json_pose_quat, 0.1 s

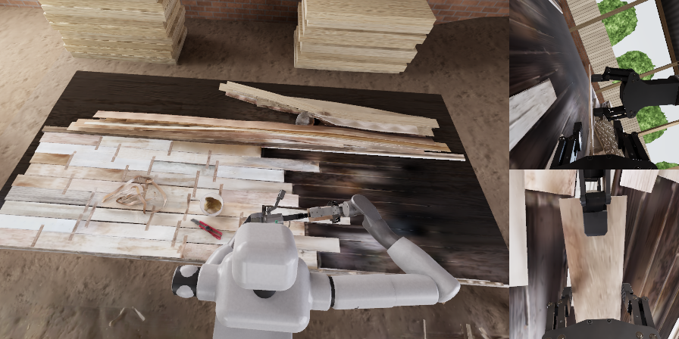R 373 -313 130, 30 7 -95, 93 19 31, 62. L 356 -223 124, 21 -98 1, -30 -5 95, 41. Camera -95 41 1256, 51 1 -86, 7 -100 2
{"right": {"position": [0.373, -0.313, 0.130], "rotation": [0.097, 0.622, 0.767, 0.125], "gripper": 0.062}, "left": {"position": [0.356, -0.223, 0.124], "rotation": [0.688, 0.701, -0.034, 0.182], "gripper": 0.041}}

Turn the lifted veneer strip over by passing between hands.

{"right": {"gripper": 0.051}, "left": {"position": [0.357, -0.229, 0.119], "rotation": [0.682, 0.708, -0.036, 0.182], "gripper": 0.000}}
